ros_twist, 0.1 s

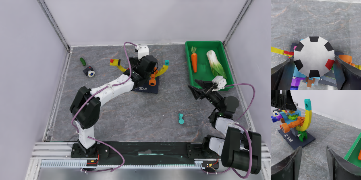R 295 -234 201, 75 64 15, 65 -76 0, 45. L 424 31 184, 90 8 -42, 9 -100 0, 70. Camera -149 24 948, 48 4 -88, 1 -100 -4

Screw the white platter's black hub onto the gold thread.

right_twist: {linear: {x: 0.000, y: 0.000, z: 0.000}, angular: {x: 0.00, y: 0.00, z: 0.00}}
right_gripper: {position: 0.045}
left_twist: {linear: {x: 0.003, y: 0.005, z: -0.016}, angular: {x: 0.00, y: 0.00, z: 0.00}}
left_gripper: {position: 0.066}
